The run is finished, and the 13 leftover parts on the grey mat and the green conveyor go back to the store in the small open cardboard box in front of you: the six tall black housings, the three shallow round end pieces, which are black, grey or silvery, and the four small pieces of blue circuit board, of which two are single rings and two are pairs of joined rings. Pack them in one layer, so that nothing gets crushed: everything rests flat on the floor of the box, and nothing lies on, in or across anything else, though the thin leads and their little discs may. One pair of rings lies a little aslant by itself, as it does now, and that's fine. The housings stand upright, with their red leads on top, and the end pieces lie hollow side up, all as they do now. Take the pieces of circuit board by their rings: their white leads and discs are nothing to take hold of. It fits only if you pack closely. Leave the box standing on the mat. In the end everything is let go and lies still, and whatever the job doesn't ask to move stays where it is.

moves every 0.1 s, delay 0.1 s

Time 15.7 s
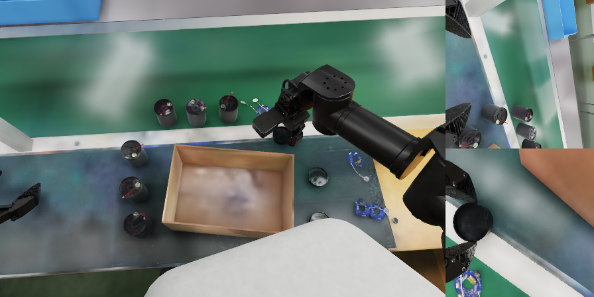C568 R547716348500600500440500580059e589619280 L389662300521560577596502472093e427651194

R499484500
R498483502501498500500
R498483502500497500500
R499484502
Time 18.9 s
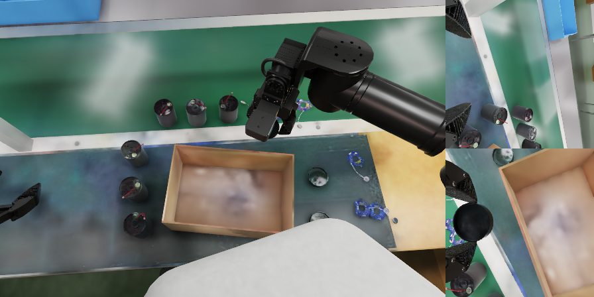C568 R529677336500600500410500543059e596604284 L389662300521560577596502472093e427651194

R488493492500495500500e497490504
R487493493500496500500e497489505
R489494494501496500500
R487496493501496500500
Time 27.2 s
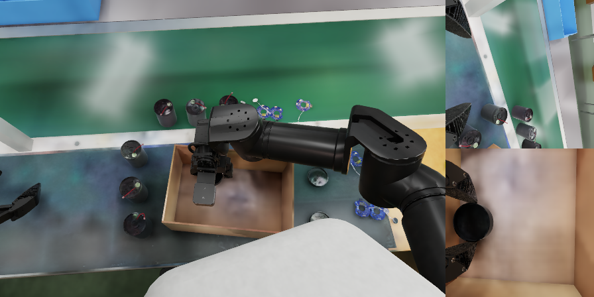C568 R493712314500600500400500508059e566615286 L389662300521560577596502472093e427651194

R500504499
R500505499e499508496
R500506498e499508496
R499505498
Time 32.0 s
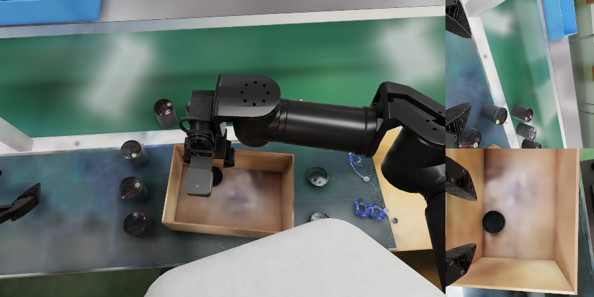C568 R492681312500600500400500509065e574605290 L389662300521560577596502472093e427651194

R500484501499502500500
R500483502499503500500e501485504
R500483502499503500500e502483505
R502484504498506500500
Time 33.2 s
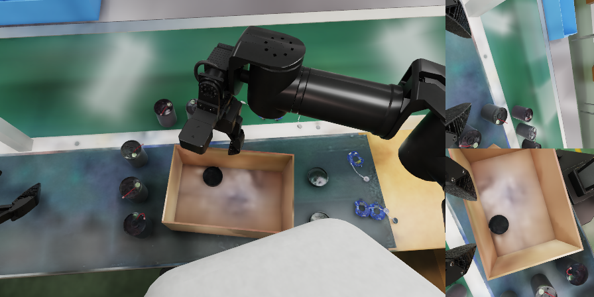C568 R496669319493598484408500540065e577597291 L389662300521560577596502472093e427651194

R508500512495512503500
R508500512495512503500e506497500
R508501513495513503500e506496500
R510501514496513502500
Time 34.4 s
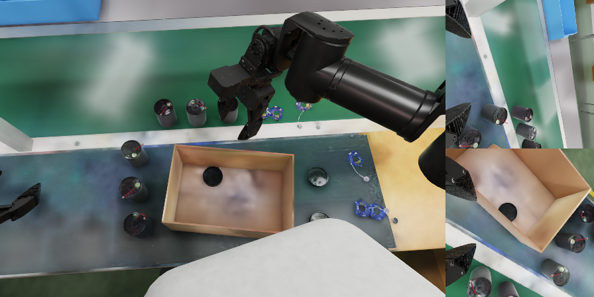C568 R505672333469592478442500582065e587601289 L389662300521560577596502472093e427651194

R507505511498514504500
R507505510498513504500
R507505511498513504500
R507505511499514504500
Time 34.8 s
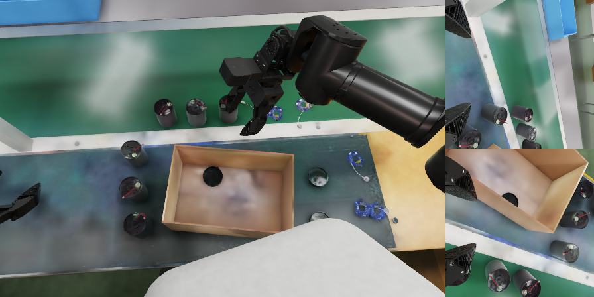C568 R508675338460590483460500592065e591603287 L389662300521560577596502472093e427651194

R507505510499515504500
R506505509499514504500e508513492
R506505510499514503500e507514492
R506506510499515503500
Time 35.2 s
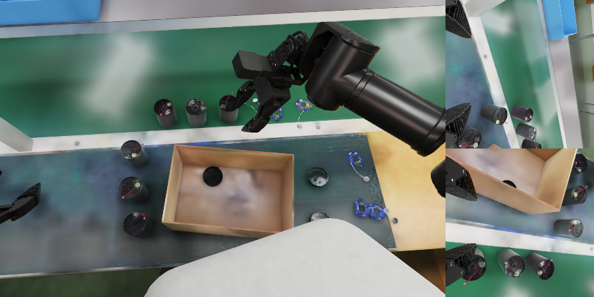C568 R511677343453588491480499598065e595607284 L389662300521560577596502472093e427651194

R506505510499515504500
R506505510500515504500
R507506510500515503500
R506506509500515503500
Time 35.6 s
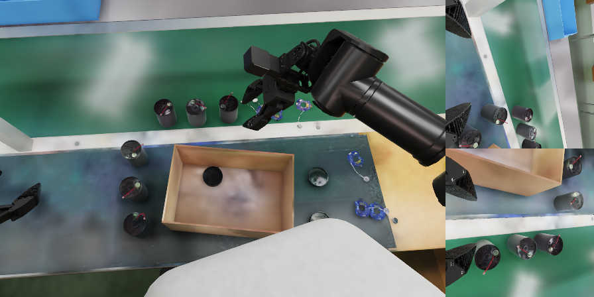C568 R514680348448586502503499600065e597611281 L389662300521560577596502472093e427651194

R506506510500515503500
R506505510500516503500
R506505510500516503500
R506505509500516503500
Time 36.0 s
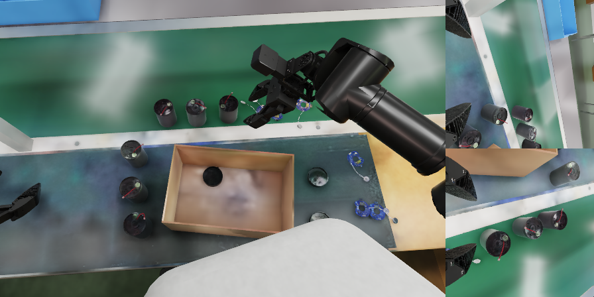C568 R516683352447584515526499597065e599616278 L389662300521560577596502472093e427651194

R506506510500516502500
R504505509500516502500e492522490
R504505509501517502500e490524489
R503506509501517503500
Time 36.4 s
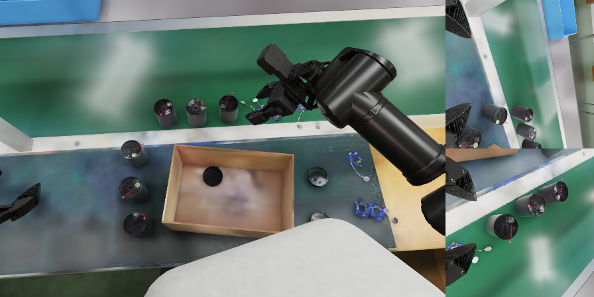C568 R520685357451583528549499587065e597623274 L389662300521560577596502472093e427651194

R504506509500517503500
R505506510500518502500
R504506509500518502500
R503506509500518503500
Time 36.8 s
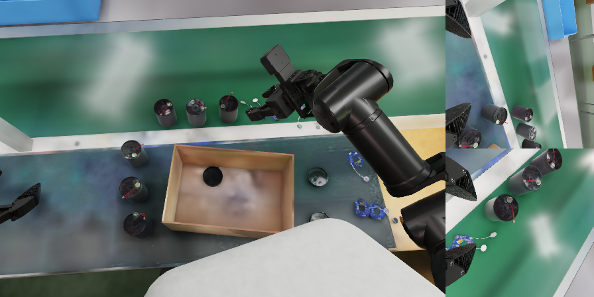C568 R523688362459581542570498572065e591631270 L389662300521560577596502472093e427651194

R504506509500518503500
R505507508500519502500
R505508507500518501500
R501506504500511502500
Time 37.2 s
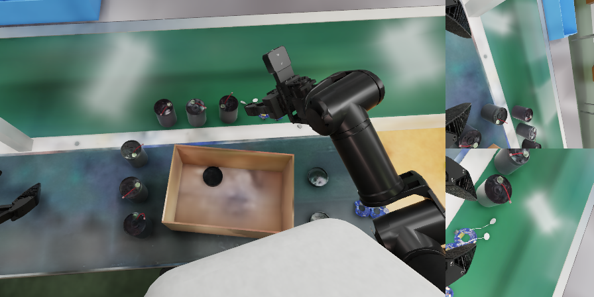C568 R526691366471580552586498551065e581638266 L389662300521560577596502472093e427651194

R502506504500510502500e490504497
R505506506500513500500e488504497
R503506505499513501500
R501505504499511501500
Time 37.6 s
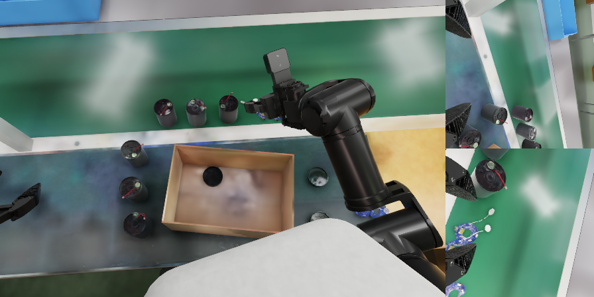C568 R527693368480580557594498535065e575642264 L389662300521560577596502472093e427651194

R502506504500511501500
R501506503500510501500e494502498
R501507502499509501500e498500500
R504504502499505500500
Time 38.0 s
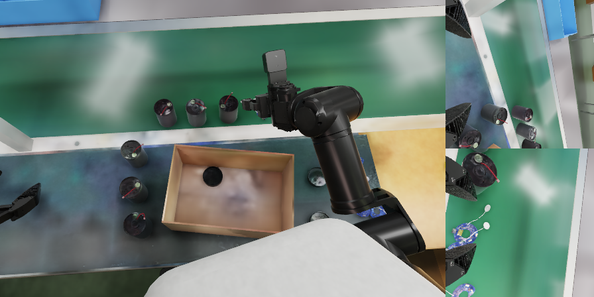C568 R528695370488580559598499520065e569643262 L389662300521560577596502472093e427651194

R500501502500504501500
R500501503501506500500
R501504502500507500500e501499501
R500505501499506501500e505498502
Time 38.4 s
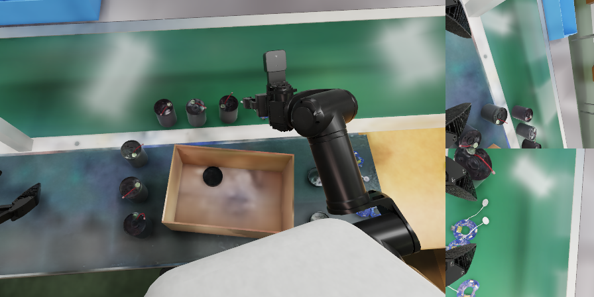C568 R528696371493580560599500512065e567643262 L389662300521560577596502472093e427651194

R504505502500506499500
R501502503500506500500
R498502500500503501500e504498502
R501503501500504501500e508498503
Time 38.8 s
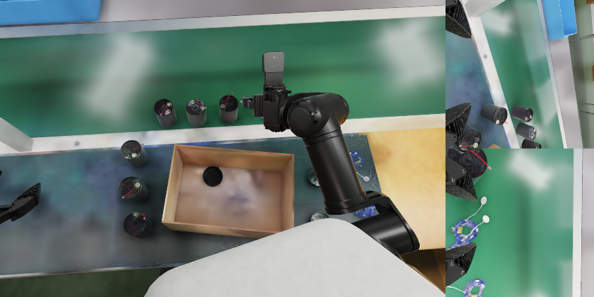C568 R529698371498580560600500504065e566643262 L389662300521560577596502472093e427651194

R504504502500505499500
R499503501500506500500
R498503501500506500500
R499504500500506500500e504498503
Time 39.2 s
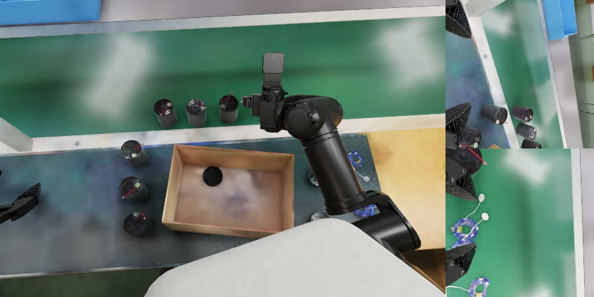C568 R530699372503580561600500496065e567643263 L389662300521560577596502472093e427651194

R501505500500506500500e507497504
R503504501500504499500
hold
hold
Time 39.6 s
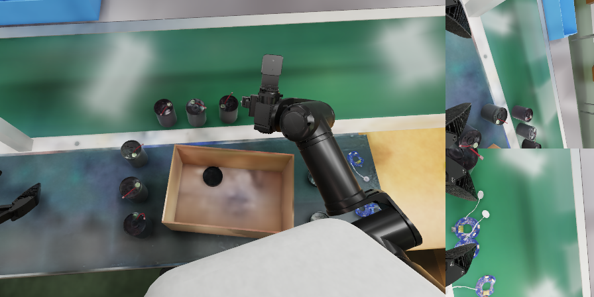C568 R530701372507580560599499489065e568642263 L389662300521560577596502472093e427651194

R499498501
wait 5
R500506500500500500494
R500512500500499500494
R499514498499499500488
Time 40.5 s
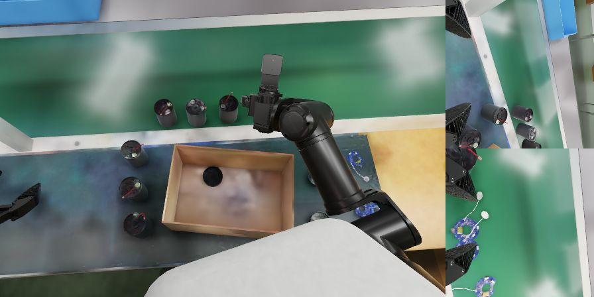C568 R530701373507579560599500489062e568642263 L389662300521560577596502472093e427651194

R500513498499500499488e510497504
R501513499500500499488e512496504
R503513499500499498488
R501509499500499500488
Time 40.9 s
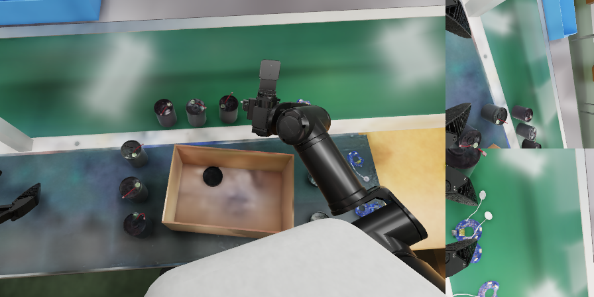C568 R529706372507580560599500489048e570641264 L389662300521560577596502472093e427651194

R500507499500499500488
R501509499500500499488
R501511499500500499489e507496504
R500510498500499500493e509495505
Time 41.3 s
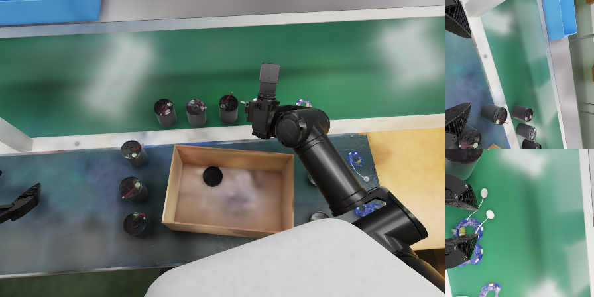C568 R529709372506580560599501489034e570641264 L389662300521560577596502472093e427651194

R503507499
R501506500
R500506500
R500505500
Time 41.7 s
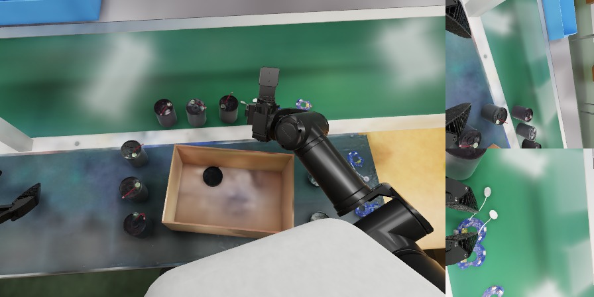C568 R530712372506580560599500490029e572640266 L389662300521560577596502472093e427651194

R500505499e504496505
R499505500e505495505
R502505500
R502505500
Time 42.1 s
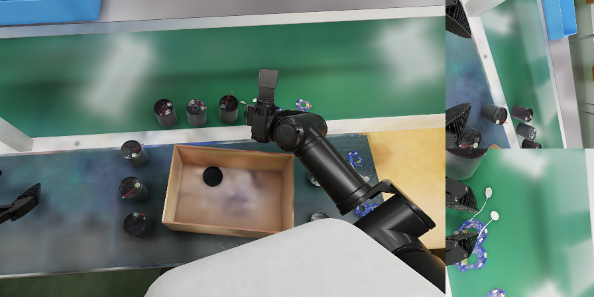C568 R529714372506580560599500490029e573640267 L389662300521560577596502472093e427651194

R501505499
R501504499
R500504500
R500505499e503496505
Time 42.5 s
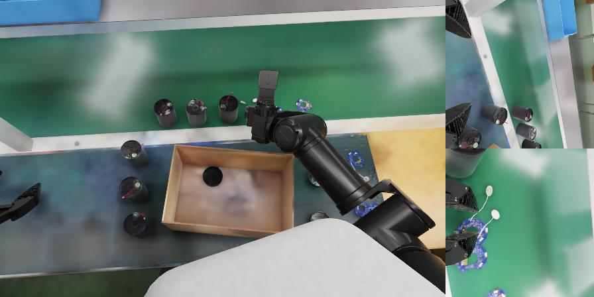C568 R530715372506580560599500490029e573639267 L389662300521560577596502472093e427651194

R500505499e504495505
R502505500
R502505500
R501504499
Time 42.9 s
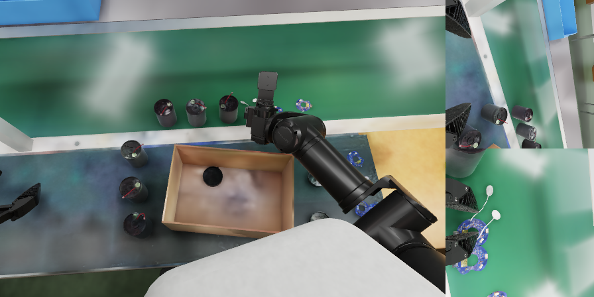C568 R529716372506579560599500490029e574638268 L389662300521560577596502472093e427651194

R501503498
R501503498
R500503498
R500503498
R501503498
R501503498
R500502498
R500502498
R500502498
R500502498
R500502498
R500502499
R500502499
R500502499
R501502499
R501501498
R500499497
R500500497
hold
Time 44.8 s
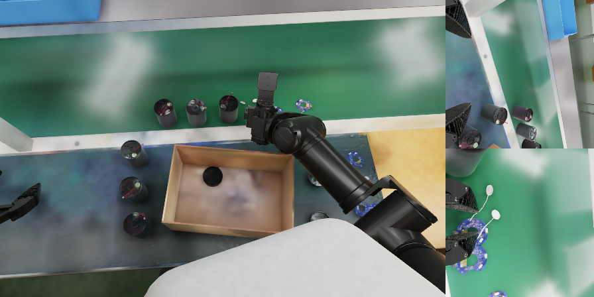C568 R529716372506579561599500490029e574638268 L389662300521560577596502472093e427651194

hold
hold
R500500500499501500495
R500500500499501500495
R500500500500500500490
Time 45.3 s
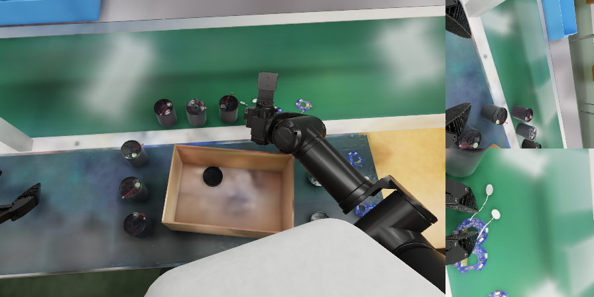C568 R530716372507580560599500489027e574638268 L389662300521560577596502472093e427651194

R500500500500500500490
R499500500500500500490
R499500500500500500490
R498500500500500501491
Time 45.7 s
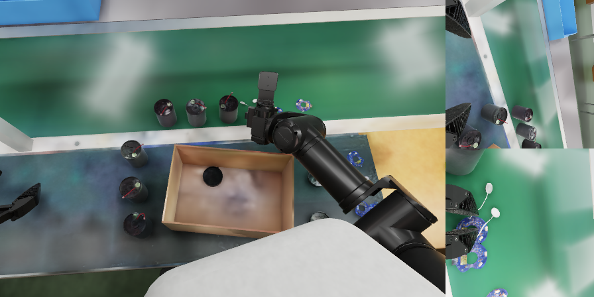C568 R530716372507579560599499489017e574638268 L389662300521560577596502472093e427651194

R498500500500499501493
R498500500500499501493
R498500499500500500495
R498500499500500500495
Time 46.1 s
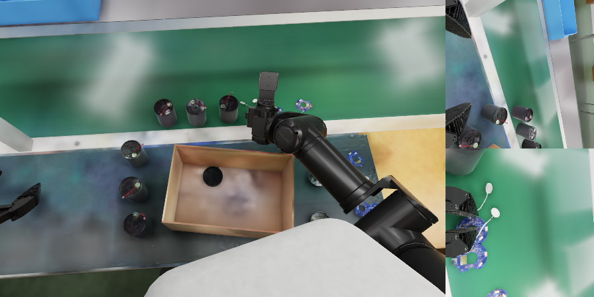C568 R530716372507579560599500489014e574638268 L389662300521560577596502472093e427651194

R498494499500500500505
R498488499
R499484501500499500500
R501480505
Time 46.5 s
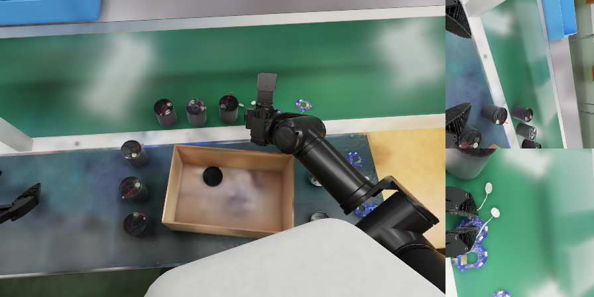C568 R529716370506581559600499491015e575639267 L389662300521560577596502472093e427651194

R500479505502496500500
R498477504502492501500
R499478503502490501500
R498478504503491500500
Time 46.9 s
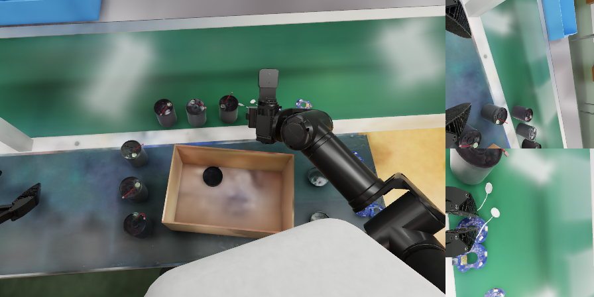C568 R528710368501581558600500499015e580638268 L389662300521560577596502472093e427651194

R497479502502491500500
R495480500502491500500e516490505
R496479501502491500500
R495480500502491500500
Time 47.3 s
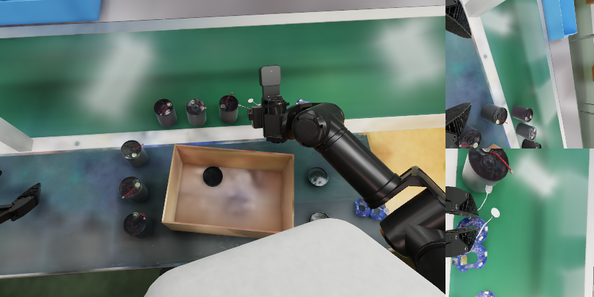C568 R527705366492581558599500513015e586635268 L389662300521560577596502472093e427651194

R495480500503491500500
R495482499502491500500
R495482498502491500500
R495481499502492500500
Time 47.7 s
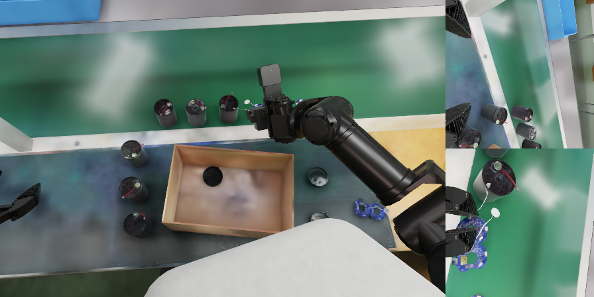C568 R524701363484581557596500526015e591632269 L389662300521560577596502472093e427651194

R494483498502492500500
R493483498502492500500
R494483497502491500500
R494482498502492500500
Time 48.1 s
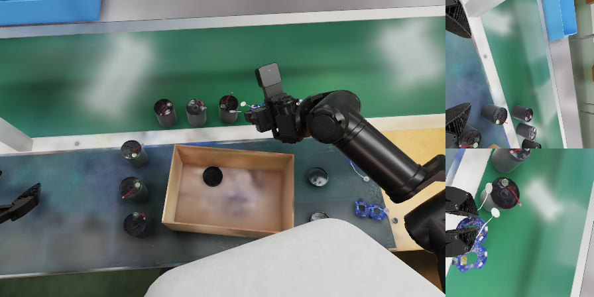C568 R522697360477581554592501538015e594630270 L389662300521560577596502472093e427651194

R494483498502492500500
R492483497502492500500
R494484497503492500500e505496501
R494484498503492500500
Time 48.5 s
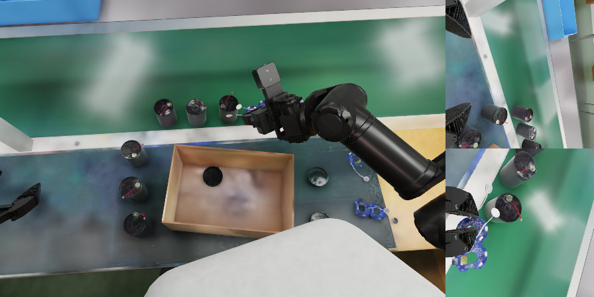C568 R519693356470581551587501550015e597627271 L389662300521560577596502472093e427651194

R494484497502493500500
R493483497502493500500
R492483497502492501500
R494484497502492500500
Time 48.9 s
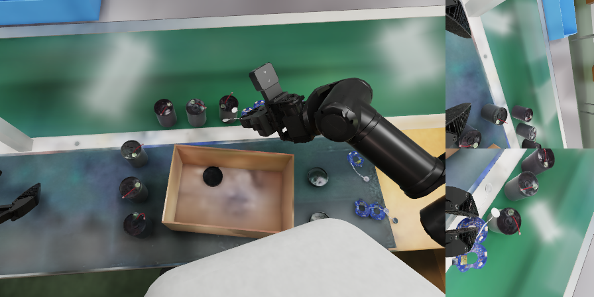C568 R516689352464581547581501559015e599625271 L389662300521560577596502472093e427651194

R495485497502493500500
R493484497502493500500
R493485497502493500500
R493484497503493500500
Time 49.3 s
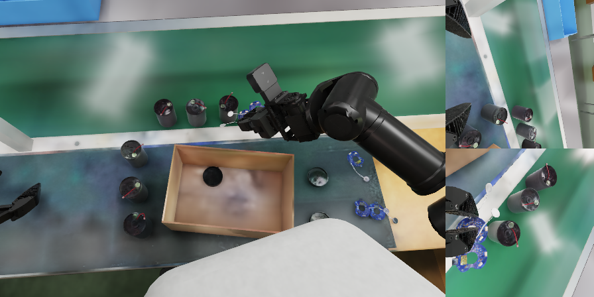C568 R513686348459581542573501568015e601623272 L389662300521560577596502472093e427651194

R493484497503493500500
R493485496502493500500
R493485496502493500500
R493485497502493500500
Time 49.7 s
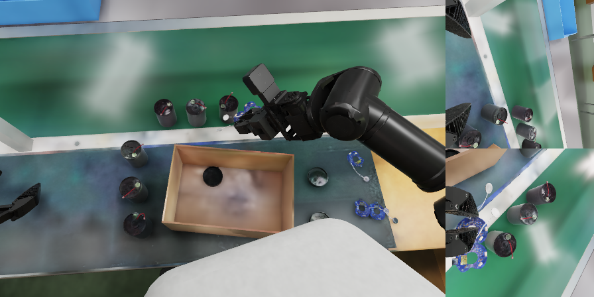C568 R510682344455581538566501575015e602620273 L389662300521560577596502472093e427651194

R492485496502493500500
R492485496502493501500
R492486495502493501500
R493486496503493500500
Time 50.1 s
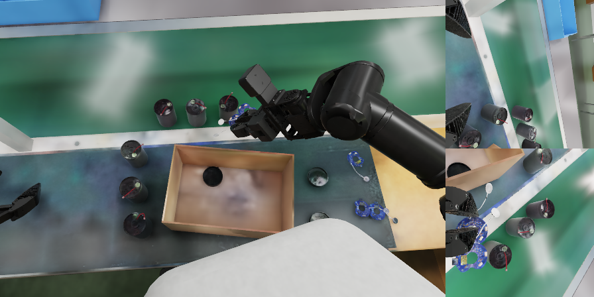C568 R507679340451581533558502582015e603617274 L389662300521560577596502472093e427651194

R492487496503493500500
R492488495502494500500e499498502
R492488494502494500500e498498502
R489486494502493501500
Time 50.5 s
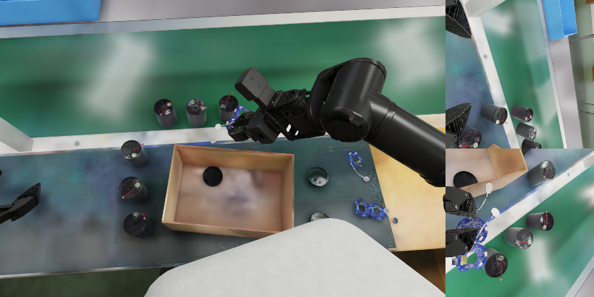C568 R505676336449581528549501587015e603616275 L389662300521560577596502472093e427651194

R490488494502493501500
R491488495502494500500
R491490494502494500500
R490491494503493501500
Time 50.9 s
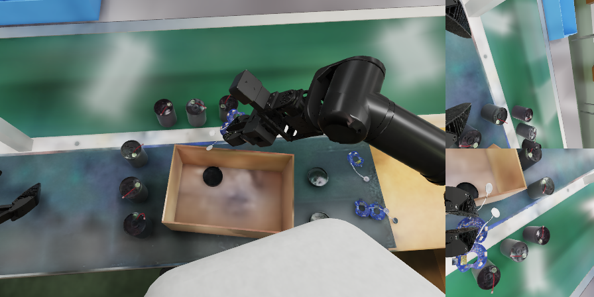C568 R502674331446581523541502591015e603614276 L389662300521560577596502472093e427651194

R489492493502493501500
R492493493502494500500
R491493494502494500500
R489494492502494501500
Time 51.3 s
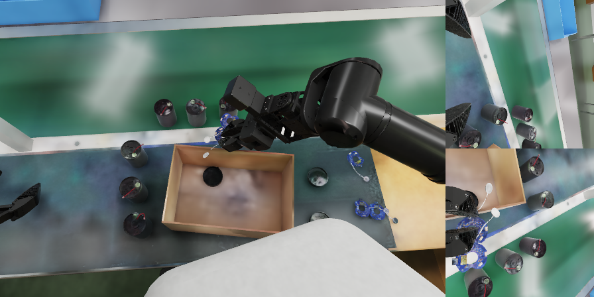C568 R499673326444581518532501595015e603613277 L389662300521560577596502472093e427651194

R489494493502494501500
R489495492502494501500
R489494493502494501500
R489495492502494500500
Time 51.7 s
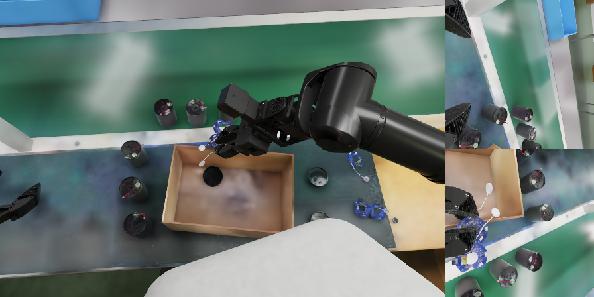C568 R495673321442580513524502597015e602612278 L389662300521560577596502472093e427651194

R489495493502494500500
R489495491502494501500
R489495492502494501500
R489495491502494501500
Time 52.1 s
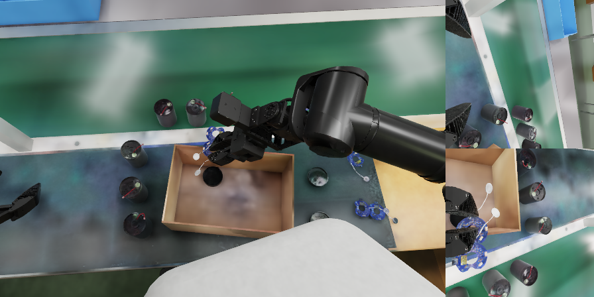C568 R492674317441581508516502599015e601612279 L389662300521560577596502472093e427651194

R489494492502494501500
R489495492502494501500
R489495493502494501500e494502502
R489495493502494500500e494503502
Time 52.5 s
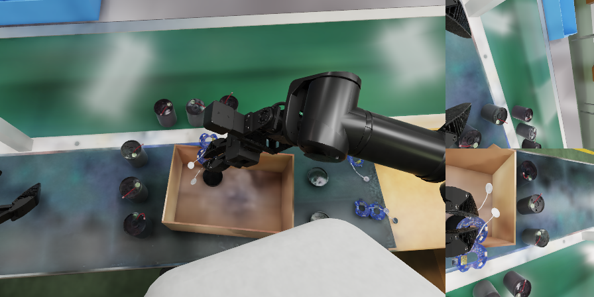C568 R489674312441580503508502600015e600611280 L389662300521560577596502472093e427651194

R489496493502495501500
R490495493502496501500
R492497494501496501500
R492496495501496501500
